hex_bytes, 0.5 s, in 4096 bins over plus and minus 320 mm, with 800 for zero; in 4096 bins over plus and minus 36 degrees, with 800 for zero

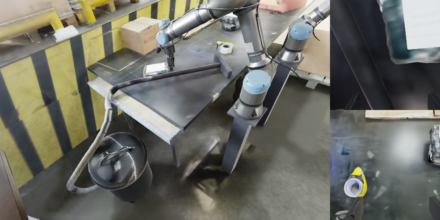R 612 324 1444, -37 87 33, 68 1 73, 88. L -27 678 1064, 7 96 -26, 14 25 96, 88. Camera 753, -9 72 69, 99 12 0

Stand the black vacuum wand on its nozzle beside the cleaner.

8008008008008008000007897527B946E4194FC000
